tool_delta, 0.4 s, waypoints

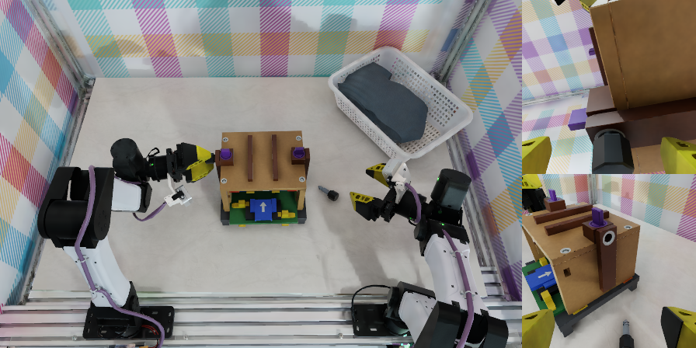R 218 777 422, -78 21 58, 60 -1 80, 68. L -136 794 496, 99 0 16, -3 98 21, 71. Camera 967, -1 87 50, 100 1 0

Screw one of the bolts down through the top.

R500500500500500501501 L496501493501498413501
